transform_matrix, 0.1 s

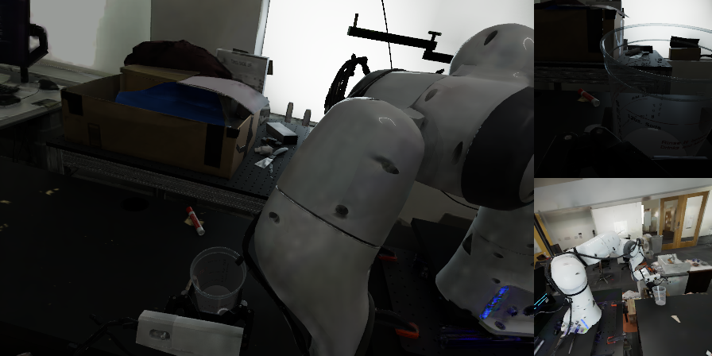R 477 102 102, 7 -100 6, -100 -7 0, 80. Camera 397 576 566, 6 -90 -44, -98 -14 16
matrix: -0.005 -0.998 0.067 0.477 0.059 -0.067 -0.996 0.102 0.998 -0.001 0.059 0.102; gripper: 0.080

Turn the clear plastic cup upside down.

matrix: -0.358 -0.931 0.071 0.477 0.028 -0.087 -0.996 0.101 0.933 -0.354 0.057 0.103
